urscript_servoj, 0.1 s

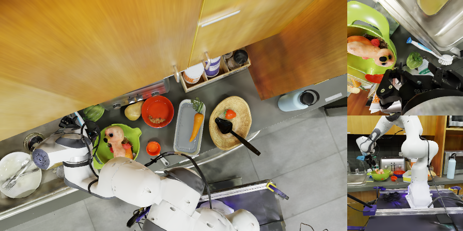R joints 27 34 24 -99 -45 124 119, 508 438 108, 31 -25 -92, 69 72 4, 87. Camera 406 91 1446, 4 -1 -100, -22 -98 0
servoj([0.4717, 0.5897, 0.4133, -1.7350, -0.7880, 2.1598, 2.0743])
rq_move(0)

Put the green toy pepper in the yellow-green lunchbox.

servoj([0.5257, 0.6444, 0.3807, -1.6498, -0.8298, 2.0949, 2.1131])
rq_move(1)
